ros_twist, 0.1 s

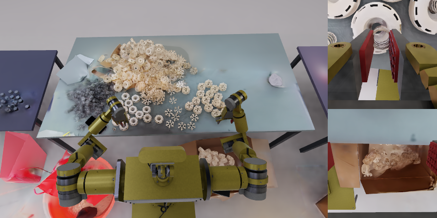R 409 -436 124, -2 -1 -100, 2 -100 1, 83. L 444 273 59, 2 -1 -100, 13 -99 1, 15. Camera -118 4 1367, 46 -2 -89, -3 -100 0

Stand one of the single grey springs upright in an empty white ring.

right_twist: {linear: {x: 0.000, y: 0.000, z: 0.000}, angular: {x: 0.00, y: 0.00, z: 0.00}}
right_gripper: {position: 0.083}
left_twist: {linear: {x: -0.002, y: -0.011, z: 0.003}, angular: {x: 0.00, y: 0.00, z: 0.00}}
left_gripper: {position: 0.017}
